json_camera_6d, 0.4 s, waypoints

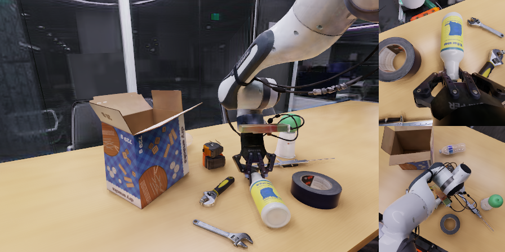R 216 182 645, 4 97 -22, -100 4 -1, 38. Camera 400, -2 -95 -30
{"arm": {"position": [0.216, 0.182, 0.645], "rotation": [-0.003, -0.224, -0.975, -0.999, 0.037, -0.005], "gripper": 0.038}}

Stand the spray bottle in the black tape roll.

{"arm": {"position": [0.214, 0.183, 0.641], "rotation": [0.001, -0.216, -0.976, -1.000, 0.028, -0.007], "gripper": 0.000}}
